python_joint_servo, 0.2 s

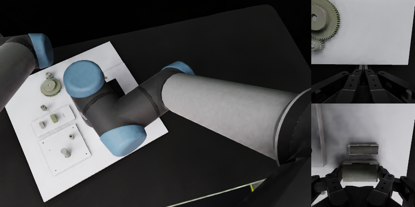R joints -158 -69 116 -137 -87 97, 426 81 33, -1 4 -100, -96 -27 0, 64. L joints -186 -54 92 -128 -91 158, 674 303 24, 1 -2 -100, -26 96 -2, 1. Camera 149 4 760, 40 -11 -91, -26 -96 0
right.servo_j([-2.751, -1.212, 2.028, -2.399, -1.527, 1.685])
right.gripper.move(0.064)
left.servo_j([-3.254, -0.936, 1.597, -2.242, -1.596, 2.763])
left.gripper.move(0.001)

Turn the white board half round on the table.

right.servo_j([-2.775, -1.214, 2.029, -2.387, -1.533, 1.547])
right.gripper.move(0.024)
left.servo_j([-3.233, -0.981, 1.670, -2.260, -1.573, 2.662])
left.gripper.move(0.000)
